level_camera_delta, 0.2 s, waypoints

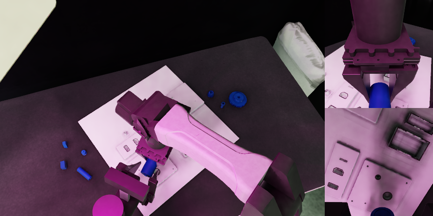R -27 660 186, 5 99 10, 89 0 -45, 29. L -41 663 161, 42 25 87, 90 0 -44, 50. Camera 757, 0 88 47, 100 0 0

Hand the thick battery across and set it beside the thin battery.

R500501501500500501471 L502499501501502500499
